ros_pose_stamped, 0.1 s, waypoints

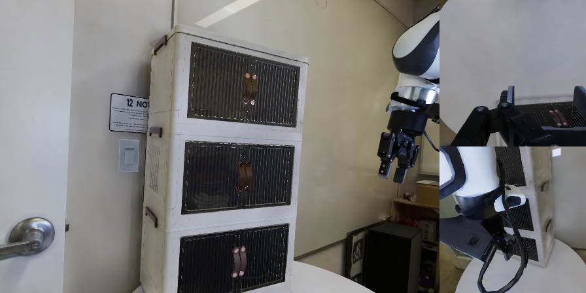R 444 -142 455, 11 16 -98, 7 98 17, 67. Camera 147 571 529, 82 -57 -3, -57 -82 6
pose: {position: {x: 0.4436, y: -0.1424, z: 0.4553}, orientation: {x: 0.041, y: 0.994, z: 0.084, w: 0.052}}
gripper: {position: 0.0672}

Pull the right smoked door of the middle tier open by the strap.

pose: {position: {x: 0.4984, y: -0.1030, z: 0.4485}, orientation: {x: 0.028, y: 0.993, z: 0.080, w: 0.085}}
gripper: {position: 0.0680}
